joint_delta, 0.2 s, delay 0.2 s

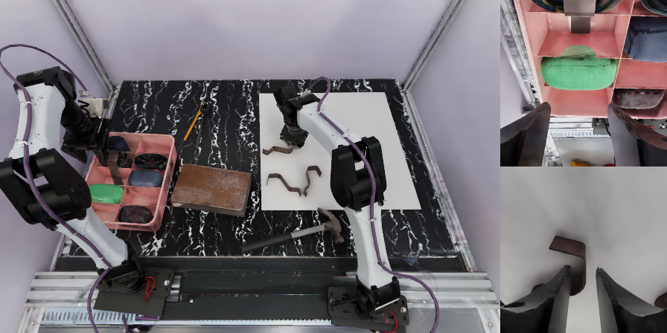R joints 27 136 117 -54 20 49, 470 -100 41, 40 -17 -90, -41 -91 -1, 24. L joints 25 103 99 -83 0 22, 272 448 178, 6 2 -100, 6 -100 -1, 52. Camera -107 -28 852, 50 7 -86, 11 -99 -1

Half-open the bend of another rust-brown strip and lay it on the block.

R496510500506499495499 L507477501503518519501
